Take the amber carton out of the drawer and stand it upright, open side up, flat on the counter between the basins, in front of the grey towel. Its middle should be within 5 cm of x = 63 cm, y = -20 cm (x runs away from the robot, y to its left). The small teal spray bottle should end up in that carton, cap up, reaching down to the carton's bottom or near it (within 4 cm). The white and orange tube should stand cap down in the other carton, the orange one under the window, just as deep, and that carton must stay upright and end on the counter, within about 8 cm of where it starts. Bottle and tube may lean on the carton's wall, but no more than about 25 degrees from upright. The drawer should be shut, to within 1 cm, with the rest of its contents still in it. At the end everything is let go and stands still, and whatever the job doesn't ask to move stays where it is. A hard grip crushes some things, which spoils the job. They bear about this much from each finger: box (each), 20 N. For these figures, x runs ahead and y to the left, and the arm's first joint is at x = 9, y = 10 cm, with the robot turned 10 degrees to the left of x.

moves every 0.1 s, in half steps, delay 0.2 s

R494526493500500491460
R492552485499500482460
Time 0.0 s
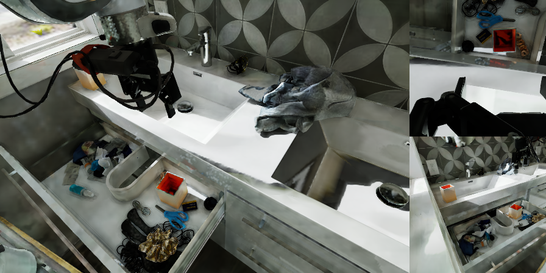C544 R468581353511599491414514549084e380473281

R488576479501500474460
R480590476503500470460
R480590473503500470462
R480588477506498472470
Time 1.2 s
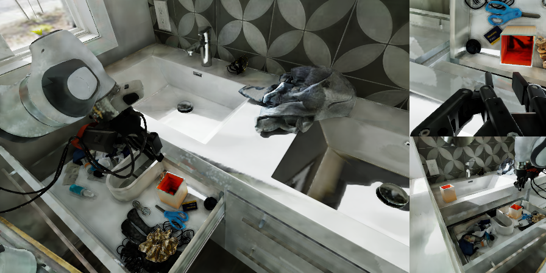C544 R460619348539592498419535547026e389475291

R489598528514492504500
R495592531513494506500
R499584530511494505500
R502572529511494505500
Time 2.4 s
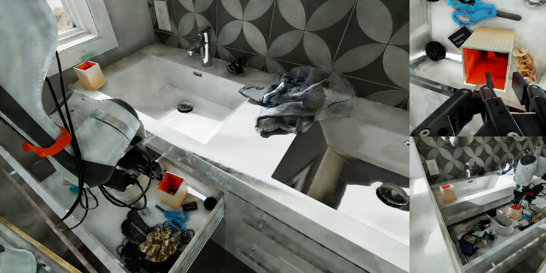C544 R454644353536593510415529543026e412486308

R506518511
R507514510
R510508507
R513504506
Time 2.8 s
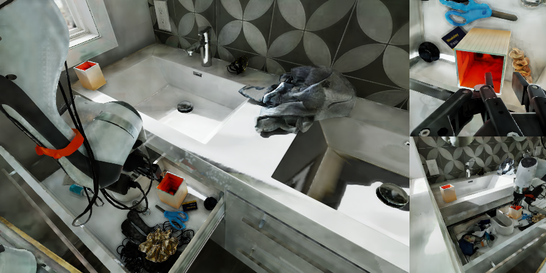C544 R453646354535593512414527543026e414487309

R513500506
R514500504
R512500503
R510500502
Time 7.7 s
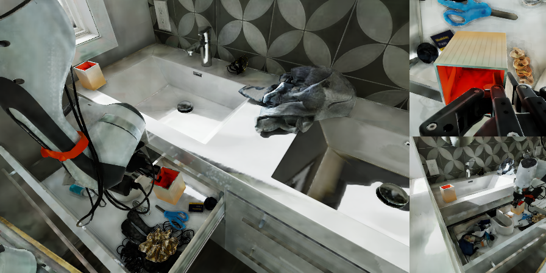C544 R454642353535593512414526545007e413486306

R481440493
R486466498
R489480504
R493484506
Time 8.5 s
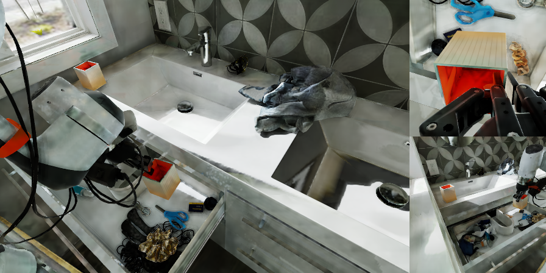C544 R452632351535593513414526544007e401479299

R498496499
hold
hold
hold
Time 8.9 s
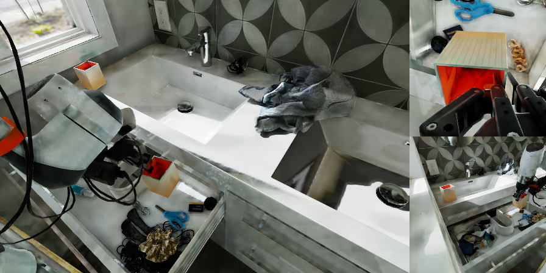C544 R451630351535593514414526544007e400478298

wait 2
R499480497500502500500
R496458494
R492436488500504500500
R488420483
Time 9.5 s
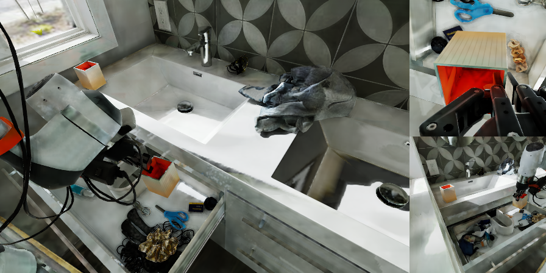C544 R451628352534593513414525545007e396477295

R488392473503502499500
R489368462503502499500
R503352451503504499500e345502307
R512342441500506500500e358522289
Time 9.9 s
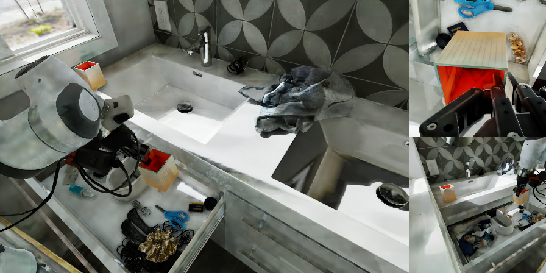C544 R452618351533593514415523547007e386475285

R523344440503506503500
R536360442504506506500
R565386451501506507500
R592406463498508508500
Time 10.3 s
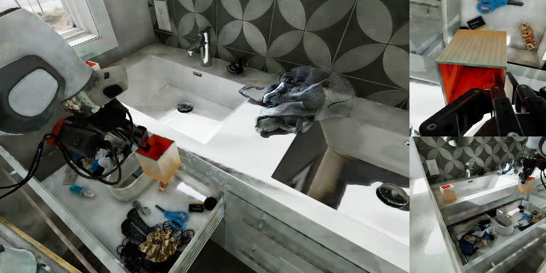C544 R459593343533593515417521552007e371476263

R606434485497508507500
R612460501495506506500
R611480512490506507500
R584498510489504506500
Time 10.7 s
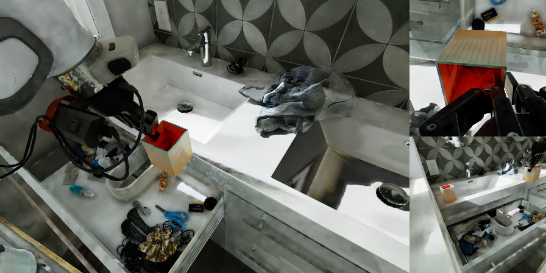C544 R472581340532593519418517555007e371478256

R586506518487504505500
R590510524489504506500
R604510528491504505500
R587510522490504502500
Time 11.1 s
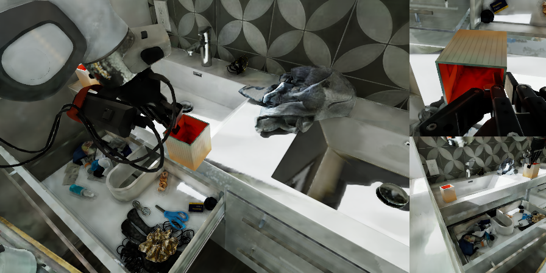C544 R481581342530594518419515556007e378476262

R591512527491504500500
R596512531491504500500
R607512536494504499500
R589510530492502498500
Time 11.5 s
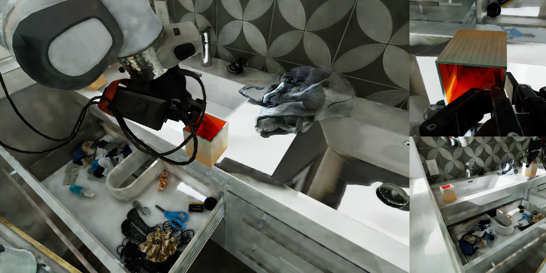C544 R491582345528594517419514558007e385475271

R586522529492502498500
R577532529492502498500
R573536527492502498500
R562530522493502497500
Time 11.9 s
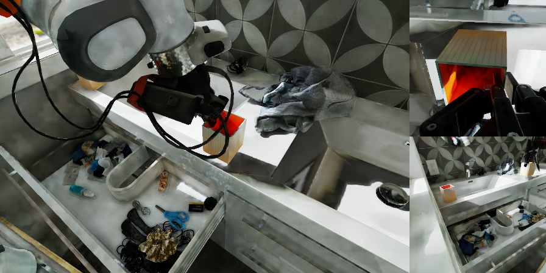C544 R502584348527595517420512559007e392475283

R547532517491500496500
R535532514493500497500
R525532512495500497500
R521528512
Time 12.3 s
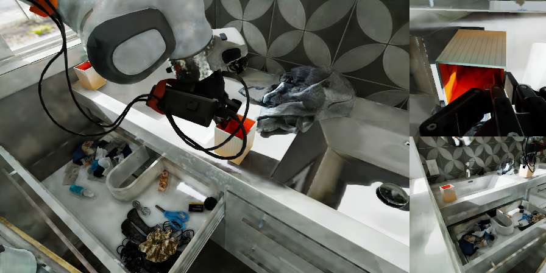C544 R507587349528595516420513559007e395476290

R517526510
R515524509
R515524509
R513526510
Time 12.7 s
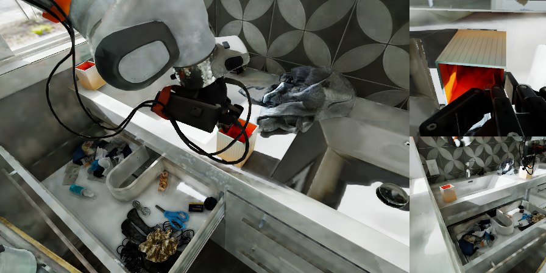C544 R508591350528595516421514559007e396476293

R513524510
R511520510
R510516511
R508512510
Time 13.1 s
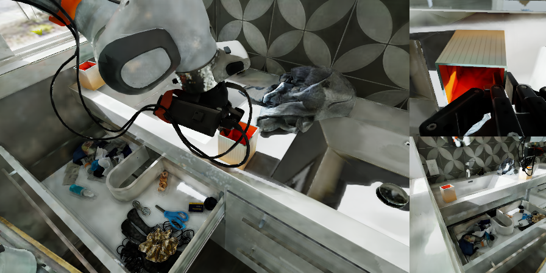C544 R508593349528595515421514559007e397477295

R508510510
R508510510
R508510510
R507506508
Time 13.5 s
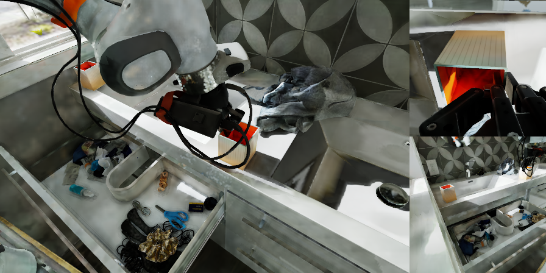C544 R508593350528595515421514559007e398477296

R506504505
R504500500
hold
hold
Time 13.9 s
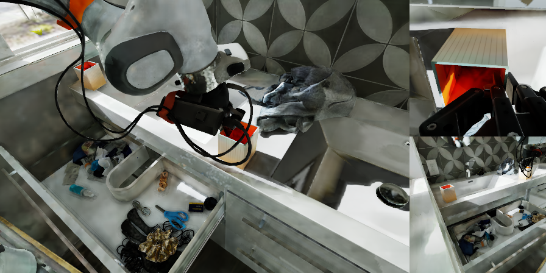C544 R509594351529595514420516558007e398478298

R499498497
hold
hold
hold
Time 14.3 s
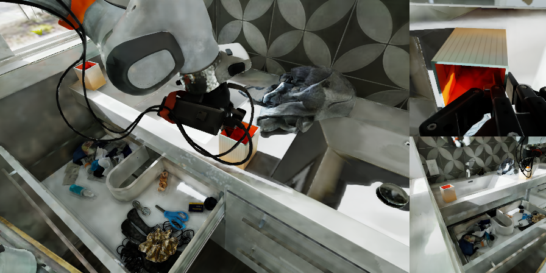C544 R510594351529595514421516559007e398478299

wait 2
R497498501500500500522
R496498500500500500522
R496496498500500500520
R496496498500500500512
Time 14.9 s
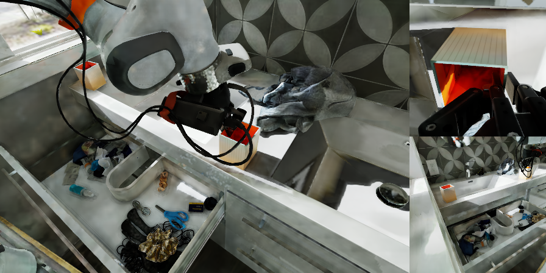C544 R509594351529595514420516559017e398478298

R489470495
R480444491
R449422492497490501500
R415410494495478502500
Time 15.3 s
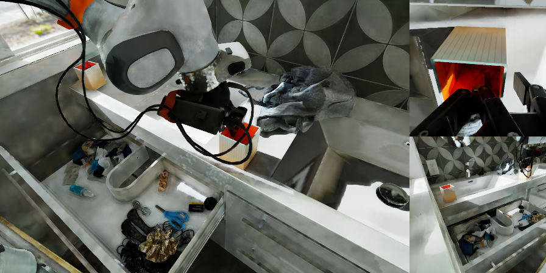C544 R509591351530594513421517559029e396477294

R391424498495470502500
R377442503495466502500
R374460501493466501500
R404480497493474501500
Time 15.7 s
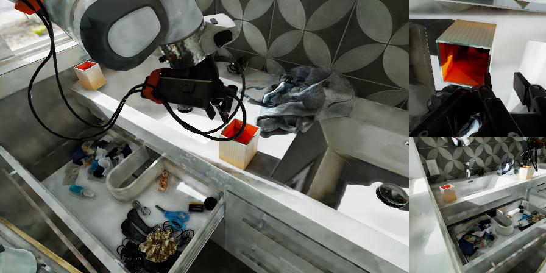C544 R500580352530595514415519549029e391475283

R408488495493474501500
R408494495489472499500
R398494497487466499500
R390500500487464499500
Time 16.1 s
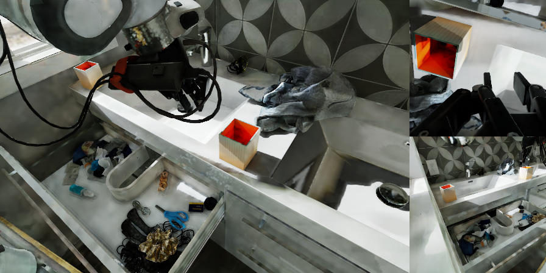C544 R487576354528595515409521536029e385475271

R388506499487462499500
R389512497487462499500
R417514494489470499500
R418522495489470499500
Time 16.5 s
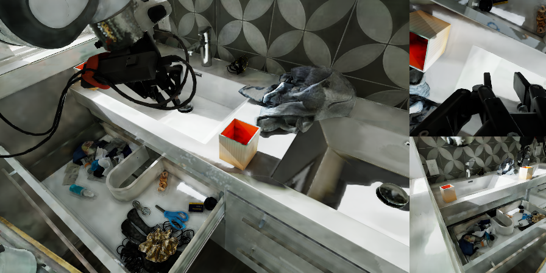C544 R471575357527595515405524519029e380476263

R417530499487468499500
R406540503486466498500
R422534501488472497500
R423540500488472497500
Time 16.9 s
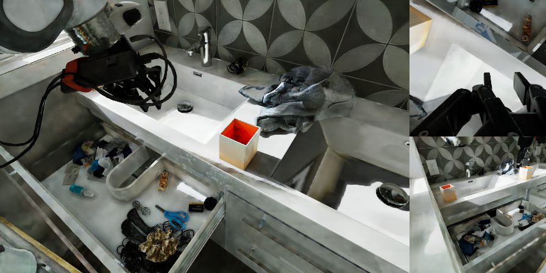C544 R462578358527595514404526507029e377477260

R425546500490472498500
R419554504488470497500
R434544505493476497500
R434548509493476497500
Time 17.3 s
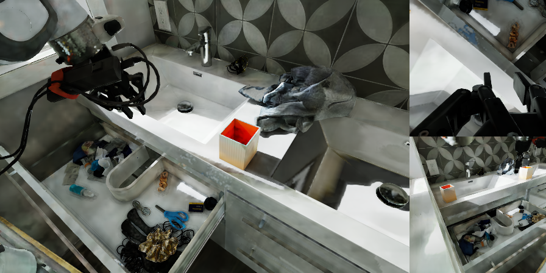C544 R451584359526596512404527494029e376477258

R431550512495474496500
R423558515494472495500
R435550512495478496500
R435552512495478497500
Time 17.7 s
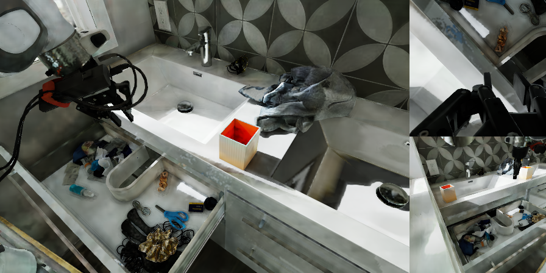C544 R440591360527596511406528480029e376477259

R433556515493478497500
R425564518493476497500
R438556515493480497500
R436558514493480497500
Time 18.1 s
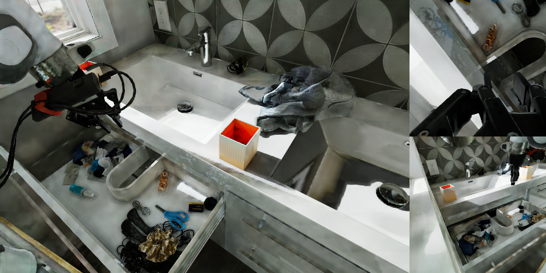C544 R432597362527596510409529471029e376477260

R433560515493478497500
R425566518493476497500
R438556515494480499500
R436558514492480498500
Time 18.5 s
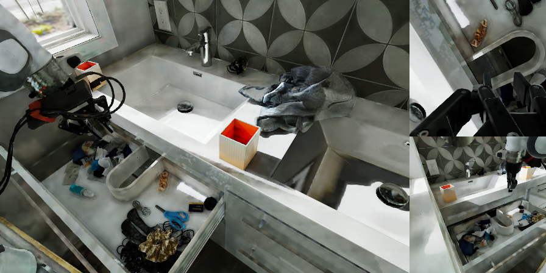C544 R422604364529595509413530461029e377475266

R433560515492478498500
R424566517492474498500
R437556513494480499500
R436562510493478501500
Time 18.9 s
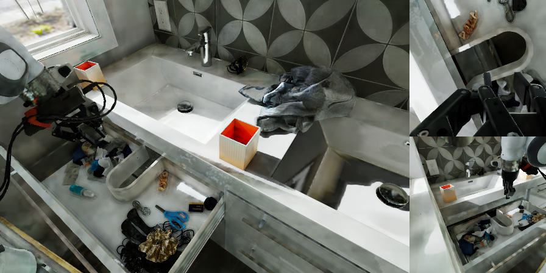C544 R412612366529595509419530450029e378474274

R433566511492476503500
R426572512492472503500
R440562510492478503500
R443570509492474507500
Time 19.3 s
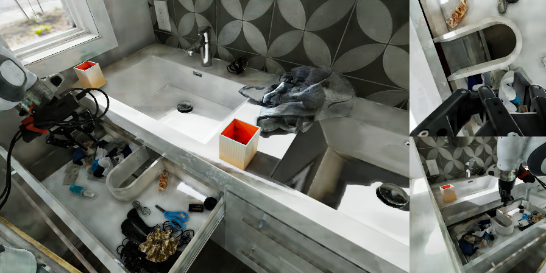C544 R404618367529595509424528441029e379473282

R445576510493470515500
R450574508493470515500
R458582500493466521500
R469586496494464528500
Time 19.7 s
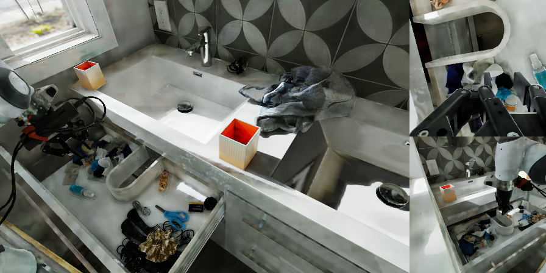C544 R395628367522597510433522430029e381475294

R480590491494460532500
R491588487493460534500
R496570489495468526500
R494562493496472522500
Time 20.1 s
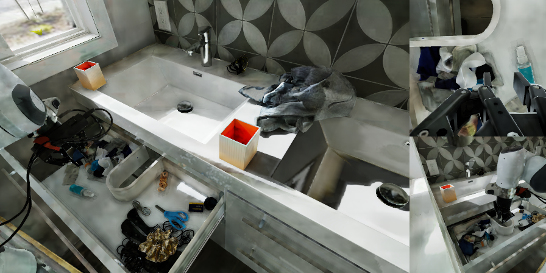C544 R391637365509599510442513420029e385477305

R489554495497474521500
R486548496500476520500
R488544497500478520500
R491534500500484515500
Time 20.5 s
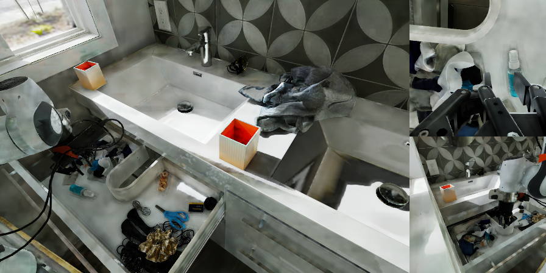C544 R391644364498600508451506413029e393481314

R491530500500486513500
R490526502501488512500
R488526501501486512500
R487526499501486512500
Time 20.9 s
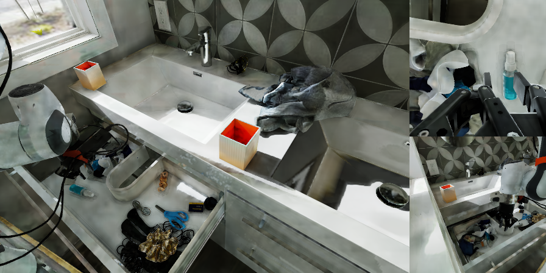C544 R390649363491599506457502410029e401485317

R490528498500484513500
R492522498501488512500
R494518499501490507500
R494512499500492504500
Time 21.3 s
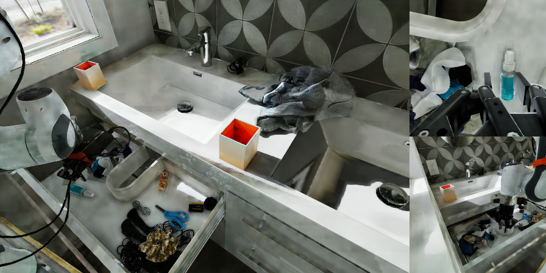C544 R389651363487599506460500408029e405487318

R493508501501492503500
R494506499501494503500
R496506498501494503500
R496506498
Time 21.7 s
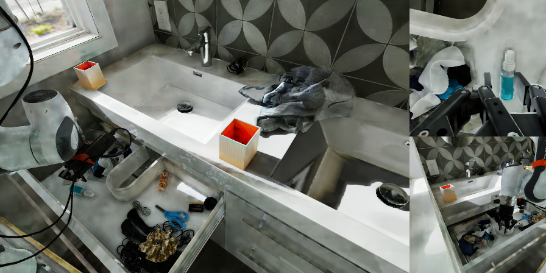C544 R389652363486599506461500408029e407488319

R498506499
hold
hold
hold
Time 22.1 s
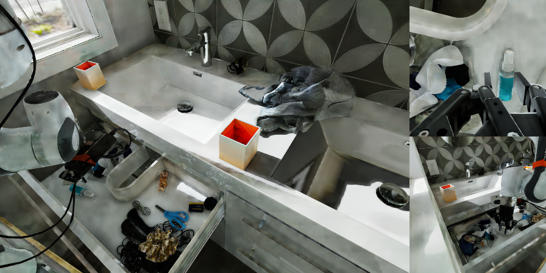C544 R389652362485599505463499407029e408489319

hold
hold
hold
hold
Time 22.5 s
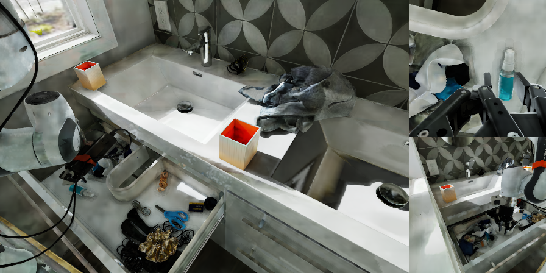C544 R389653363485599505463499407029e409490320

R494518484501496503500
R487536470502492505500
R480558462503490508500
R474570461500490509500
R478558472499492506500
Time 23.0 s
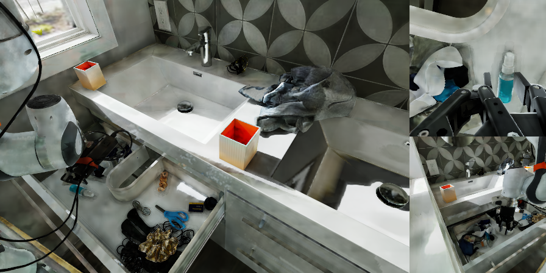C544 R389655360483598507466501406029e408492324

R485556484
R496552498
R501550503
R502540505
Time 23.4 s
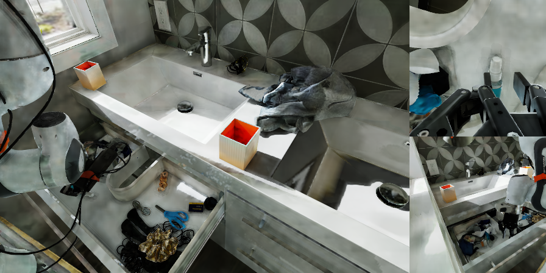C544 R386663356479597507469500405029e407499334

R500536504
R502532505
R503528503
R503528503
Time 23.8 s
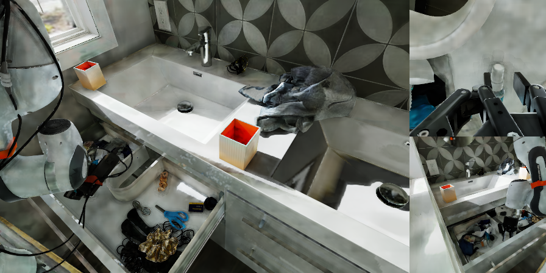C544 R386668356479597507469500405029e407505340

R503526503
R503526503
R503524503
R501518503
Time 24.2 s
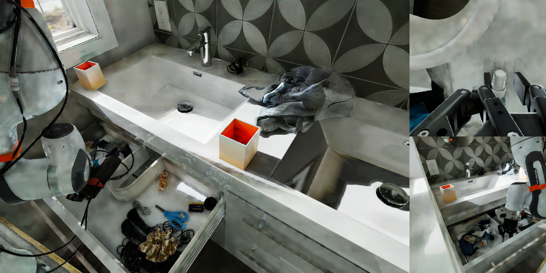C544 R386671356478597507469500405029e406508343

R500512504
R500508504
R503504503
R503504503
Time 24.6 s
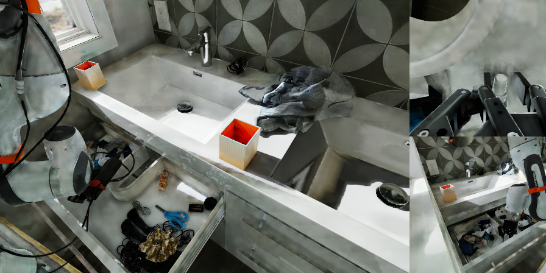C544 R385673356478597507470500405029e406510344

R503504503
hold
hold
hold
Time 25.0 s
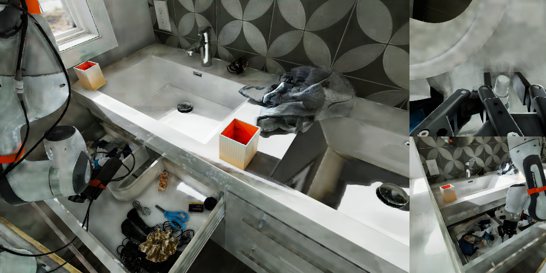C544 R386673357479598507469500405029e405510345

hold
hold
hold
hold
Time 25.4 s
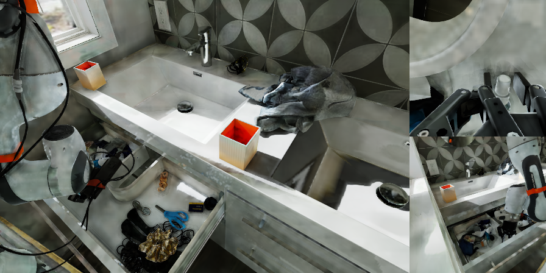C544 R386673357480598506469500405029e404510345

hold
hold
R500498500500500500471
R500498500500500500471
R500498500500500500473
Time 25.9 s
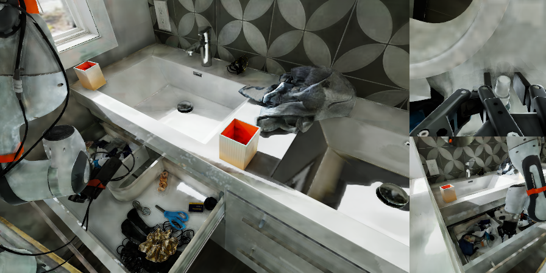C544 R386673357480598506469500405027e404510345

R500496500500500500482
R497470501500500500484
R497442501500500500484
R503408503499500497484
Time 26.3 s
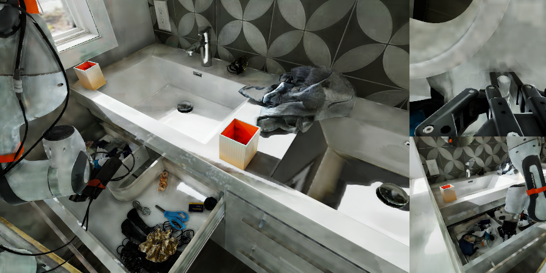C544 R386673357480598506469500405016e405508344

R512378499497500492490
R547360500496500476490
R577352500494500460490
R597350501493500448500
